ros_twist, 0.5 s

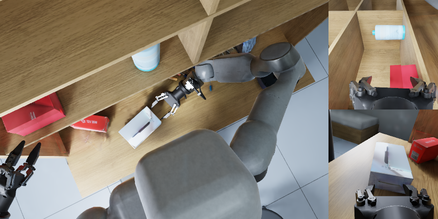R 294 -72 29, -19 86 -48, 92 33 22, 67. L 274 263 605, 63 -77 0, 0 0 -100, 89. Camera 100 -18 1326, 15 -7 -99, -44 -90 0

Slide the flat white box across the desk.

right_twist: {linear: {x: -0.014, y: 0.120, z: -0.001}, angular: {x: 0.00, y: 0.00, z: 0.47}}
right_gripper: {position: 0.066}
left_twist: {linear: {x: 0.000, y: 0.000, z: 0.000}, angular: {x: 0.00, y: 0.00, z: 0.00}}
left_gripper: {position: 0.089}
